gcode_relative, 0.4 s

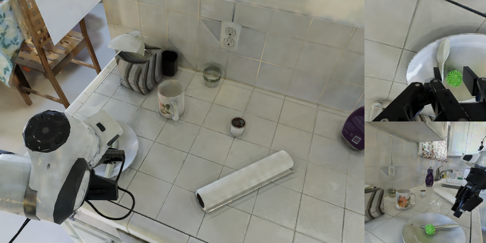R 479 159 91, 39 15 -91, -35 94 1, 35. Camera 160 -187 760, 59 23 -77, 36 -93 0

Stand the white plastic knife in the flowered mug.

G91 G1 X-0.3 Y-0.4 Z1.2 A0.2 B0.0 C-0.1 S36.2
